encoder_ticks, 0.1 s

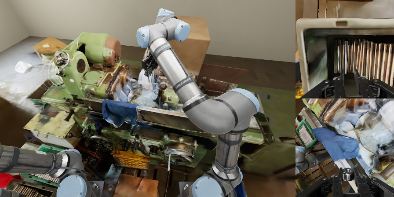R joints -59 -112 -46 -116 110 -10, 542 -34 619, -22 26 -94, 60 -72 -34, 29. L joints 31 -113 -123 -215 -90 -229, -33 615 129, 0 -2 -100, 18 98 -2, 27. Camera -111 -34 1114, 68 0 -74, 1 -100 1
1374,777,1528,729,3296,1933,29,2398,758,652,-398,1019,-562,27

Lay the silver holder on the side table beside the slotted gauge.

1374,777,1528,729,3296,1933,0,2398,793,661,-442,1019,-562,26
